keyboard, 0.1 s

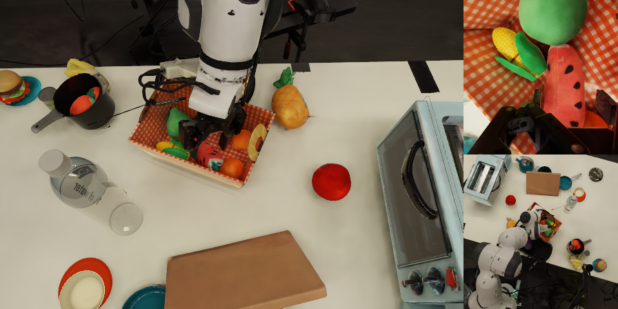R -61 580 303, -21 95 -25, 84 31 45, 67. Camera 631, -1 89 45, 100 2 0

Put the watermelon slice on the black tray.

> f3 s1
